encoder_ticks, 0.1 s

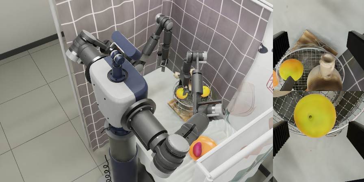R joints -28 108 44 -57 33 103 73, 491 61 249, 10 10 -99, -35 -93 -13, 73. L joints -132 -100 -90 102 13 -143 56, 478 240 311, 1 0 -100, 78 62 1, 72. Camera -385 -733 1582, 36 54 -76, 83 -55 0
1726,3277,2545,1399,2428,3219,2880,73,546,911,1020,3210,2196,419,2684,72

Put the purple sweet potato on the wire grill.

1687,3269,2587,1351,2387,3255,2769,75,546,911,1020,3210,2196,419,2684,74
